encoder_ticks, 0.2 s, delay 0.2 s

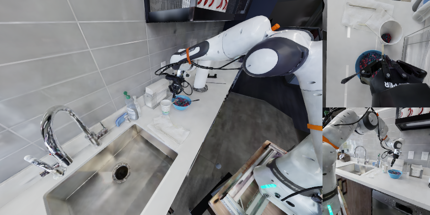R joints 7 39 -8 -80 22 111 55, 693 74 125, -12 27 -96, 91 42 0, 10. Camera 158 511 596, 66 -38 -65, -52 -85 -3
2125,2489,1959,1138,2294,3311,2679,10

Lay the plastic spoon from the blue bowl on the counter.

2128,2491,1959,1139,2292,3307,2682,26
